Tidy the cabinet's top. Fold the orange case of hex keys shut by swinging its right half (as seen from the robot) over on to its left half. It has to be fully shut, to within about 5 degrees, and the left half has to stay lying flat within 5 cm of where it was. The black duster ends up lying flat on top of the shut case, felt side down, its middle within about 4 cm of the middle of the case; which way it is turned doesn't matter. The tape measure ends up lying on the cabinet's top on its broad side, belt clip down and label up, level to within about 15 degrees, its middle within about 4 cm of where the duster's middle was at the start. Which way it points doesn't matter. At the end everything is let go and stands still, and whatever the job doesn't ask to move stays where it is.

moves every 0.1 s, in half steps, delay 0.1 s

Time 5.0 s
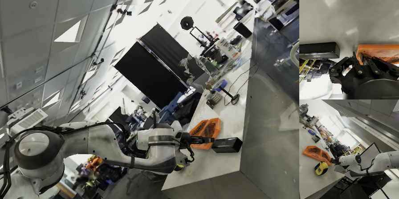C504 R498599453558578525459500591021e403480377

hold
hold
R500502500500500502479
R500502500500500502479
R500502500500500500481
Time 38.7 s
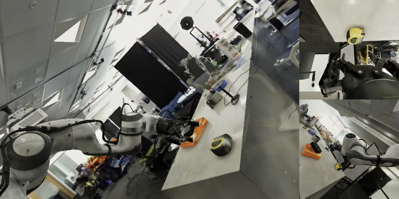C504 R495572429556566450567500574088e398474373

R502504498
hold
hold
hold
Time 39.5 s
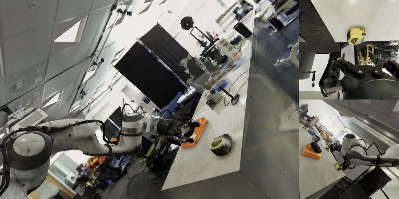C504 R495573428556566450567500574088e398474373

hold
hold
hold
hold
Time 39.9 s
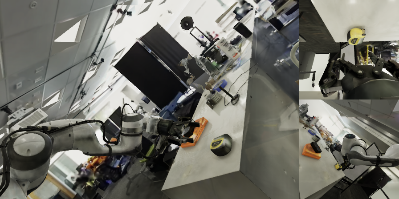C504 R495573428556566450567500574088e398474373

hold
hold
hold
hold
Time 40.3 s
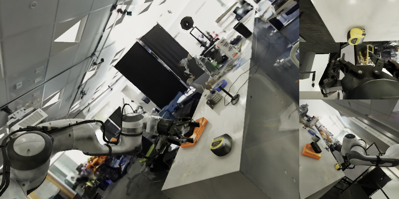C504 R495573428556566450567500574088e398474373

done
